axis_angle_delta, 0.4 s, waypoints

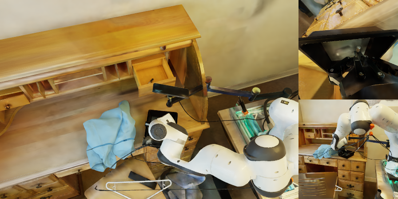R 523 -296 208, -15 -49 -86, 90 -42 9, 9. Camera 722 260 1411, -14 -51 -85, -96 27 0

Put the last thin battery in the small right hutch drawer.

position: 4.4 -0.3 11.7; rotation: -0.32 0.53 -0.79 6.9; gripper: 0.0
